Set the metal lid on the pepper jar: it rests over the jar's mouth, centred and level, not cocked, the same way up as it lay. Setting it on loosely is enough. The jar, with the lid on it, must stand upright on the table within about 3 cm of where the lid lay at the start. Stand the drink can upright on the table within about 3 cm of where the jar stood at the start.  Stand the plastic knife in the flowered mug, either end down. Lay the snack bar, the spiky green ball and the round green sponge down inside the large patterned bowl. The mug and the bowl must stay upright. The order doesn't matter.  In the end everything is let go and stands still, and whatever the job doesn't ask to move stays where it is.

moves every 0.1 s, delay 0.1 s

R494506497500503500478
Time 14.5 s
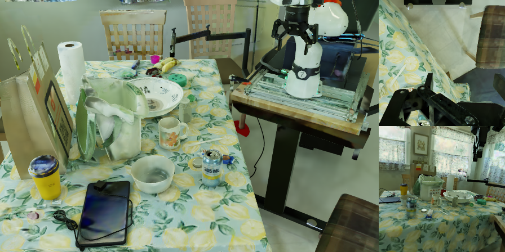C534 R590618538503600501585497447088e646535641

R487511494501507500478
R477520488501510499482
R467527484501512500492
R463529482501513499500
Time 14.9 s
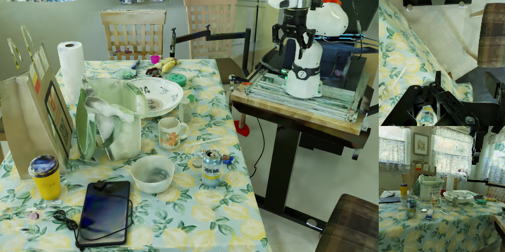C534 R588621537504600501582497443066e645534638

R460530480502513499500
R459529479502513500500
R458529478502514500500
R466523481501511500500
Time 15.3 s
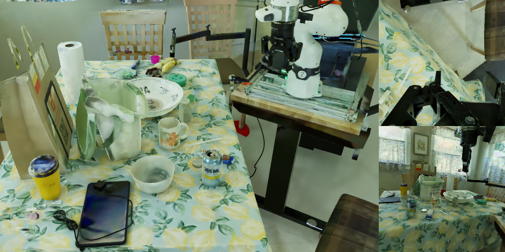C534 R578631533505600502575497434066e639532628

R465524482501512500500
R464524481501513500500
R461527480501515500500
R467523483501512500500
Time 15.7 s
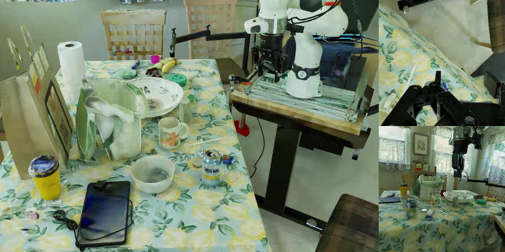C534 R569639529506600502567498426066e632531618

R466525483501513499500
R465527482501515499500
R462529480501517499500
R468525482501514499500
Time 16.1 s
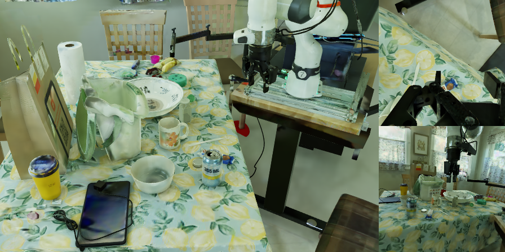C534 R561646525507600503558499418066e625532609

R467527482500515499500
R466528481500517499500
R463531481500519499500
R470524485500515499500
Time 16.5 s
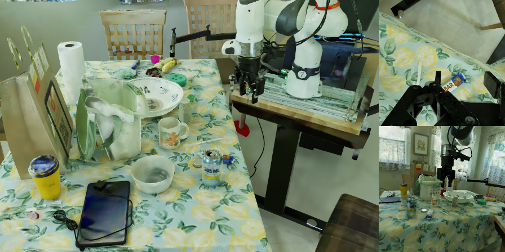C534 R553655522509600503546499411066e618535600

R469526484500516499500
R467527484500518499500
R466528483500519499500
R463531483500521498500
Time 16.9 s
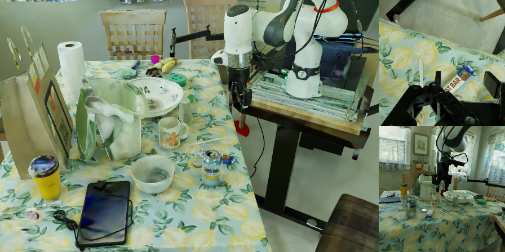C534 R545663519510599503531500405066e611539592

R462534482500522498500
R466530484500520498500
R467529484500521498500
R469527485500521499500
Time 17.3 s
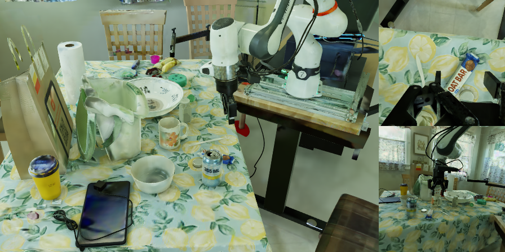C534 R537672516513599501512500401066e603545585

R473521486500518499500
R476519488500517499500
R479516489500517499500
R481513490500516499500
